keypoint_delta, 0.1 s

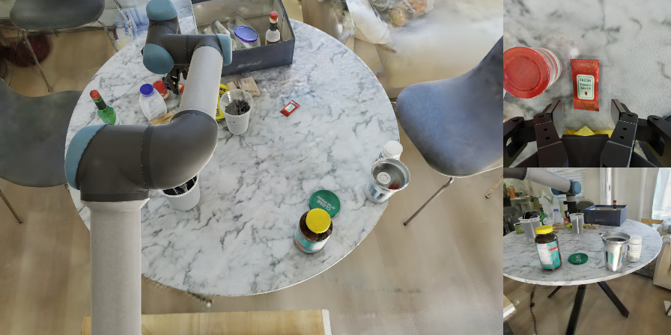R -236 915 787, 1 100 0, 39 0 92, 58. Camera 943, 0 89 46, 100 0 0

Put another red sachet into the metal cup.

R500508500502500504498500496
